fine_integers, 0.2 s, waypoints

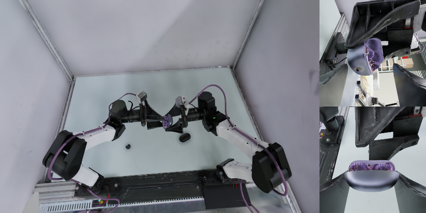R 213 -46 228, -1 99 -14, 100 1 -1, 64. L 217 -20 242, 4 -100 -1, -14 -2 99, 70. Camera -186 2 956, 56 -3 -83, -7 -100 -2
21287,-4629,22803,-13068,-13098,-11281,6414,21662,-2000,24157,15854,-831,1417,6976

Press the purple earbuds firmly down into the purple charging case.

21308,-4630,22803,-13069,-13100,-11289,2298,22005,-3082,23363,15972,-1514,1964,6974
